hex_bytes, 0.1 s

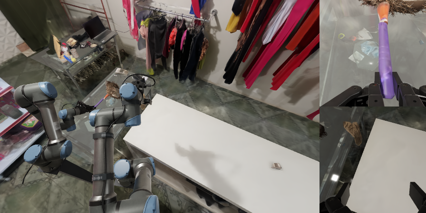R -120 737 562, 7 88 47, 98 2 -17, 88. L -675 1186 841, 47 59 66, 81 0 -58, 20. Camera 1163, 0 81 58, 100 0 0

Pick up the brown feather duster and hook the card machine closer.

8008008008008008000008437FF7EE80980F7F5FFD
